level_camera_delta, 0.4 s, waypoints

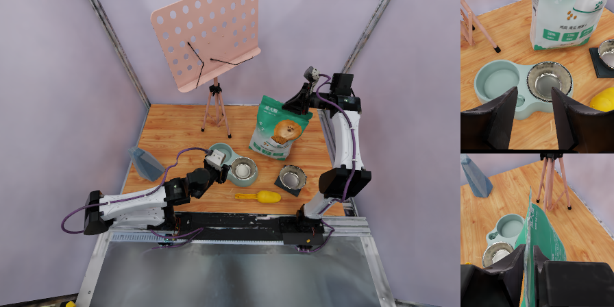R 217 562 560, -90 20 38, 41 9 91, 9. L -32 710 373, 54 21 81, 83 1 -55, 44. Camera 941, -1 86 51, 100 1 0

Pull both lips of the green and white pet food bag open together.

R496491500509497500491 L500500500500500500499
